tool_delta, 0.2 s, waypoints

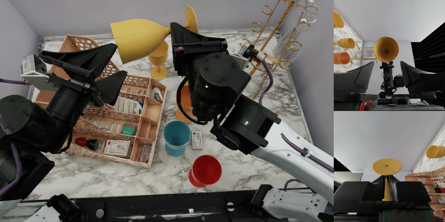R 23 349 339, -7 1 100, 2 100 -1, 10. L -109 349 257, 38 -5 92, -3 -100 -5, 86. Camera 797, -1 92 40, 100 1 0

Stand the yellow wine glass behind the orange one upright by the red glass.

R500500500500500500490 L502501521503502501501
